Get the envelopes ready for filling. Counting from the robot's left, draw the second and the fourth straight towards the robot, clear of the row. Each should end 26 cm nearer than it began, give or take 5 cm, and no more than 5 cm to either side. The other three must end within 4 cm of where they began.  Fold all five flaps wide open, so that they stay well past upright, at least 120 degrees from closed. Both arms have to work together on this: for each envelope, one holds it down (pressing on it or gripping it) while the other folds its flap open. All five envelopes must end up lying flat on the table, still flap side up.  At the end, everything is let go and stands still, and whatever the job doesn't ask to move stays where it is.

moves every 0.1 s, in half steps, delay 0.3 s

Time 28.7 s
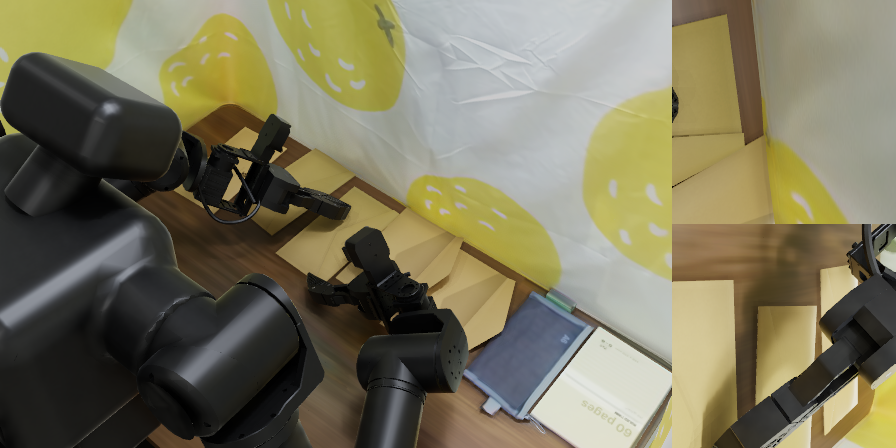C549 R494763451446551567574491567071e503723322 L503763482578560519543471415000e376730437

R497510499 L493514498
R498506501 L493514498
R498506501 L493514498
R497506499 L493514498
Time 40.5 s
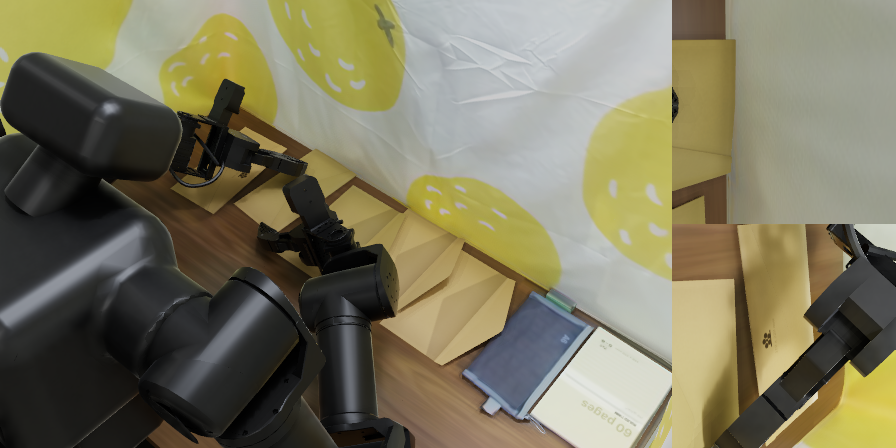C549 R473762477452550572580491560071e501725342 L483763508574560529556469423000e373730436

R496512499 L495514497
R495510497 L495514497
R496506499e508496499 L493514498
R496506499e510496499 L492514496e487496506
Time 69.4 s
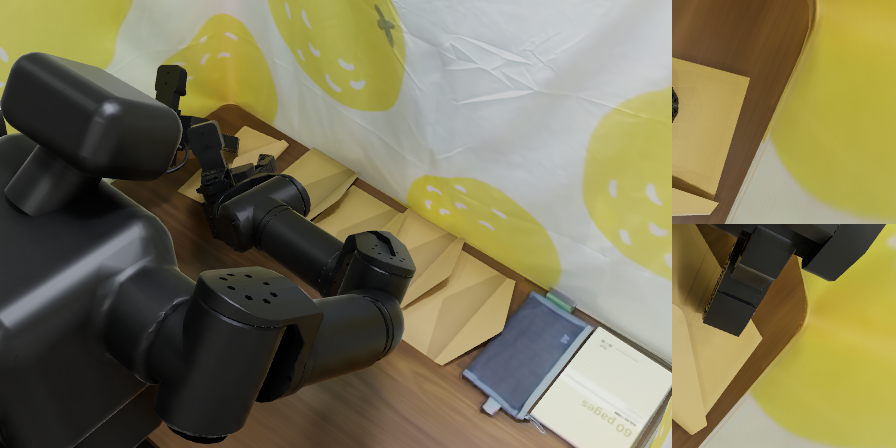C549 R456759506497553585596478517071e510702387 L450763524544571555589472464000e360728432

R531494484 L496514493
R534500481 L496514495
R536504480 L496514495
R532508481 L496514495
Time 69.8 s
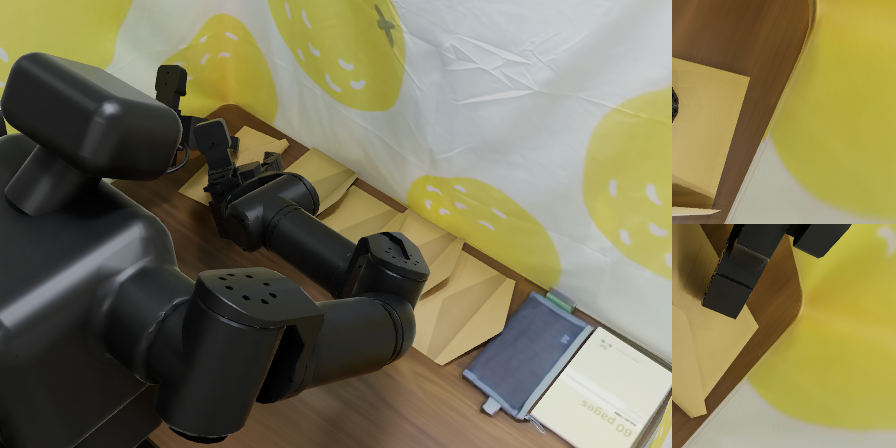C549 R459756504496552585596478517071e514701385 L450763524544571555589472464000e360728432

R526510483 L496514495
R522512485 L497508499
R519514486 L501502502
R515498487 L498498501
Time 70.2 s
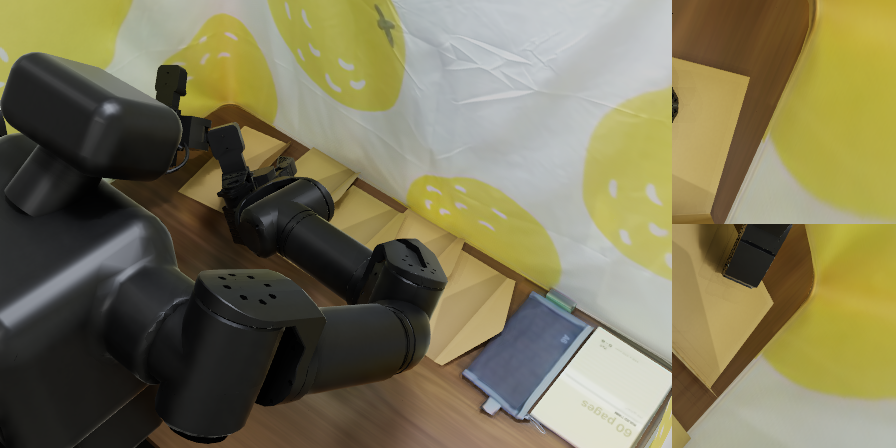C549 R466756501498552585596477516071e518700381 L450763524544571555589472464000e360728433

R513482488 L498494501
R500470485498496501500 L498484501
R488470483499494503500 L501474502
R484482484501494502500 L501470504
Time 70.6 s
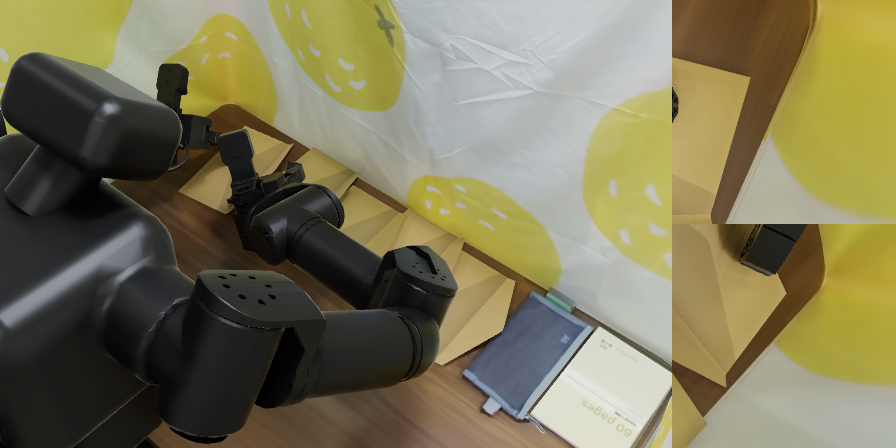C549 R468756499497553585596478517071e521699379 L450763524544572554589473464000e360728433

R490494488500494500500 L502474506
R493500490 L501478504
R493500490500496500500 L503480503
R491502490 L503480503
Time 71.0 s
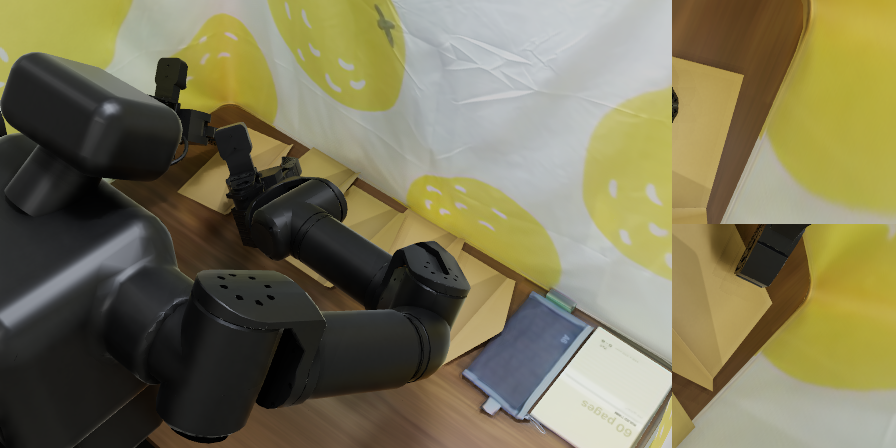C549 R466751496493553585596479521071e524697378 L449760524543573553589474464000e361728434

R491502490498496501500 L503480501
R493502492 L501482504
R498504494 L503490503
R501506496 L503494503
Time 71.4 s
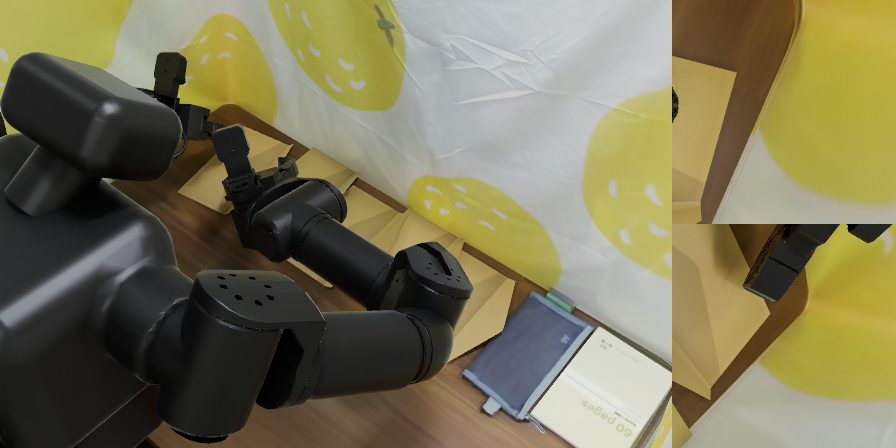C549 R464750495491553585595480523071e524697377 L449757524543573553589474464000e361728435

R501506496 L501494502
R501506496 L503494501
R499504498 L503496501
L503496501
hold
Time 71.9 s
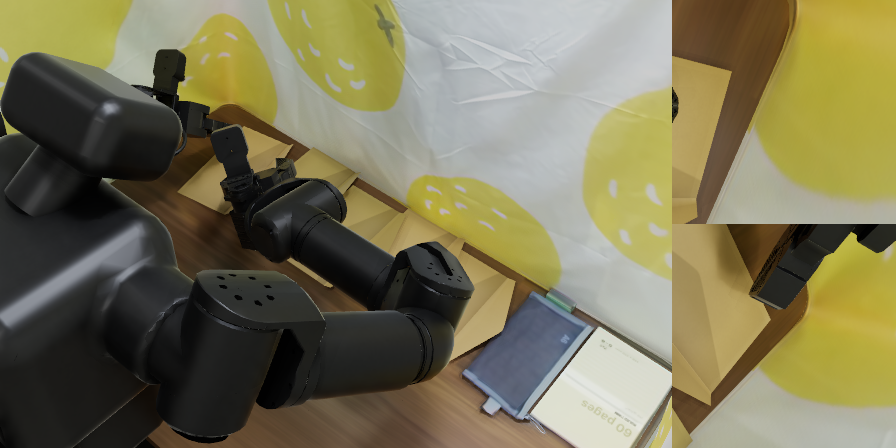C549 R464751494491553584595480523071e524697377 L449756524543573554589473464000e362728435

hold
hold
hold
R501498497e501502497
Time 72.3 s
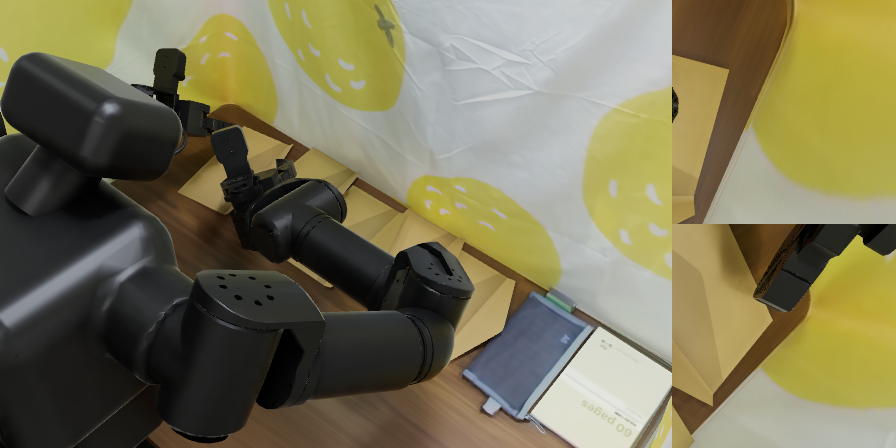C549 R464751494491553584595480524071e524697377 L450756524543572554589473464000e362728435

R503494497499502503500e499508492
R509486495498508507500e496520482
R520480491499512509500e493528473
R531478486497516511500e492536463
R548478480495520510500e490540455
R563478474495522510500e488542447
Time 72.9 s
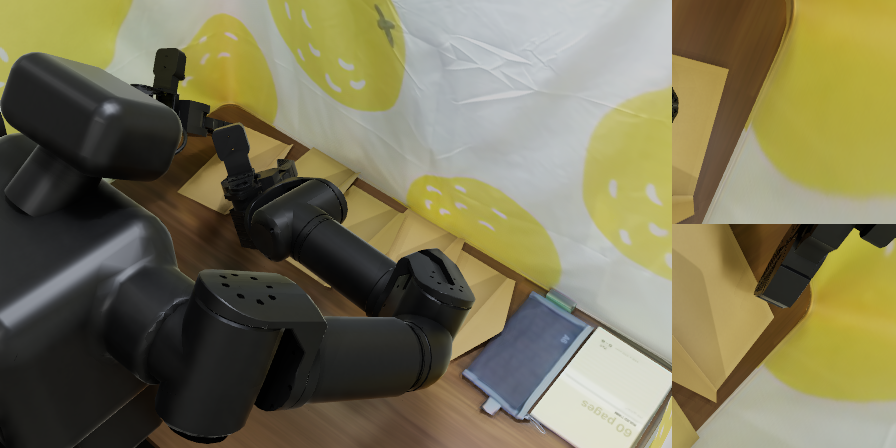C549 R465749493492554584596483520071e524700374 L450756524544572554589473464000e362728435

R581480466495524510500e487544439
R601488453494528506500e485542433
R614494443493530504500e485538431
R619502433490528501500e484534430
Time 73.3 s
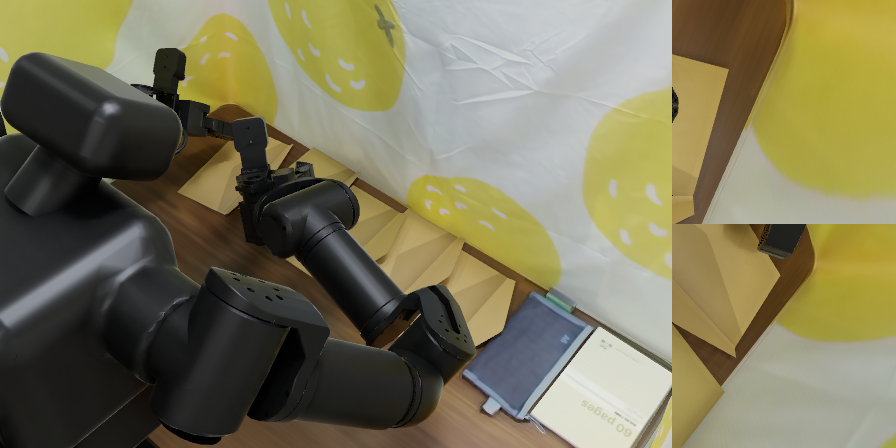C549 R477745488500558582599489507071e521708365 L450756524544572554589473464000e362728435

R625508425489528497500e484530430
R623510417491528497500e484524430
R615512413490526495500e485520433
R605514414489524493500e486514442
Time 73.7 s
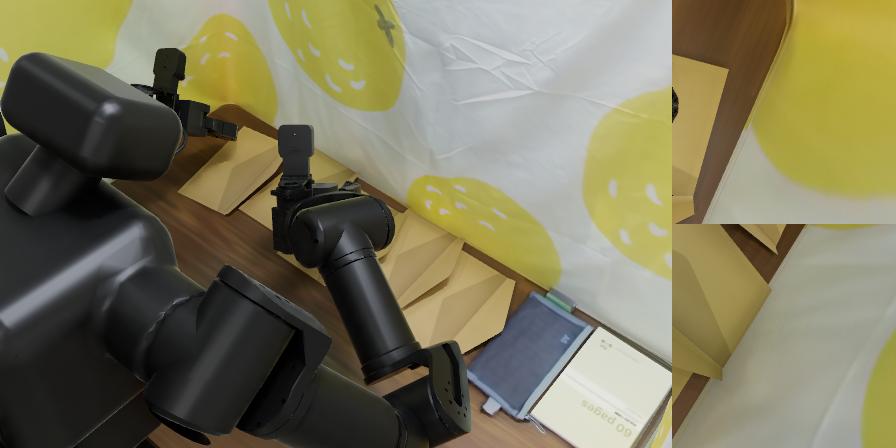C549 R500745475516563576599489489071e519715351 L450756524544572554589473464000e362728435

R586510427489520493500e489510453
R563508442492514494500e491506465
R539502465497508497500e495502477
R518500484e498500488
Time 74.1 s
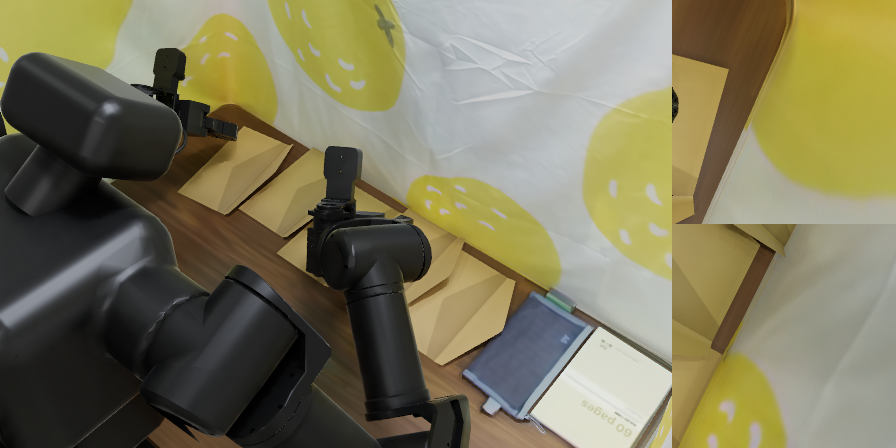C549 R520748459530568567595483475071e516718341 L450756524544572554589473464000e362728435

R507500496
hold
hold
hold
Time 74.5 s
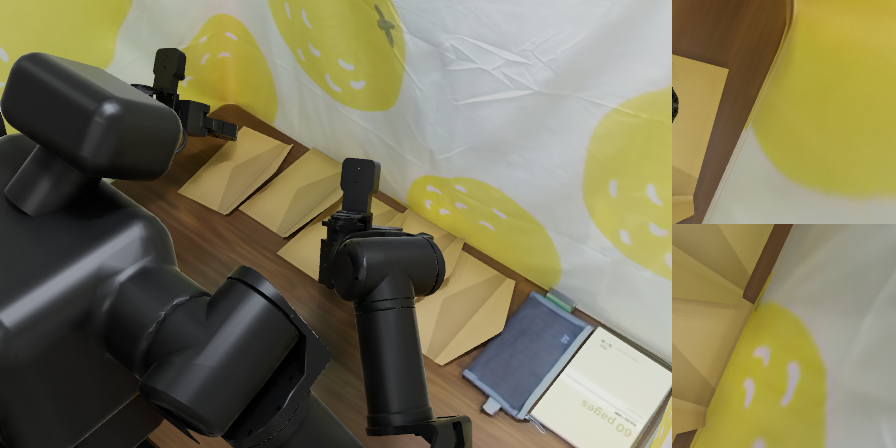C549 R525749454533568565594482472071e515718337 L450756524544572554589473464000e362728435

hold
R502506499500500500460 L514482485502504499500
R502512499500500500460 L530464469504508499500
R499520498498500501460 L547464456504510499500
R497522499498500501460 L552474452503510501500
R497522499500500500468 L555478447503510501500
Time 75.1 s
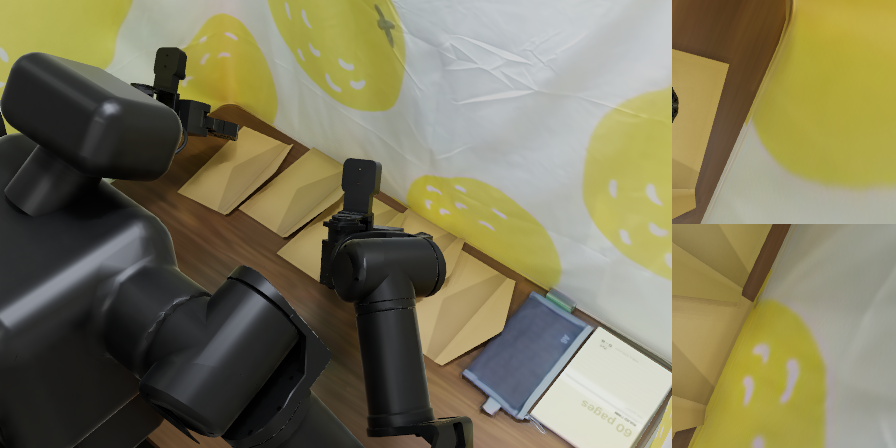C549 R526749454533568566594481472044e515718336 L452752522545571554588473462000e363728435

R497516499500500500480 L538484467502506499500
R497516499 L539496463502506499500
R500518500 L545502456503506501500e505502494
R499522498 L557502442502508499500e505502496
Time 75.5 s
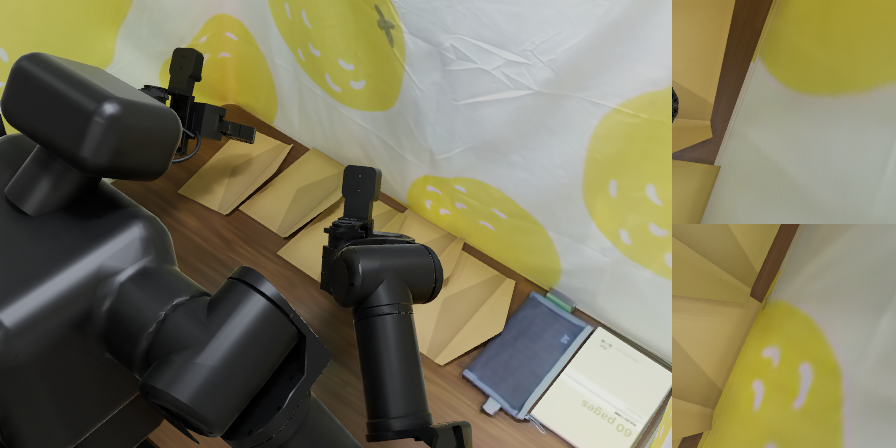C549 R525753454533568565594481472000e515718335 L461748513548571552586474456000e367729434

R497516499 L536504461502506499500
R497516499 L535514464502506499500
R498518501 L541528458503508501500
R499522498 L551534444500510500500
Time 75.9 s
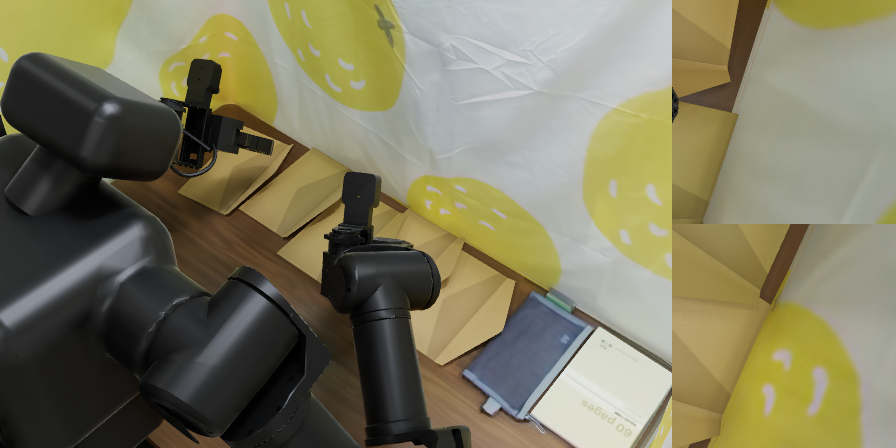C549 R525756454533568565594481472000e515718334 L470748505550570552585475453000e369730433

R497514499 L533524464500506500500
R499514498 L524530471500506500500e486496509
R498514501 L522536476503508501500e481494512
R499516498 L519544475501510504500
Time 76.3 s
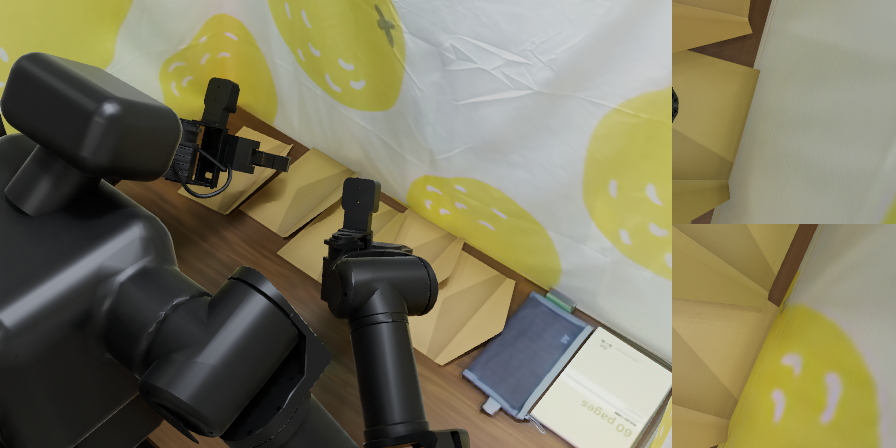C549 R525759454533568565594481472000e515718333 L477752498552569551582476449000e370731431

R497510499 L512528484
R499508498 L505524490501504502500
R498506501 L506524492502504499500
R499508498 L503526491503504501500
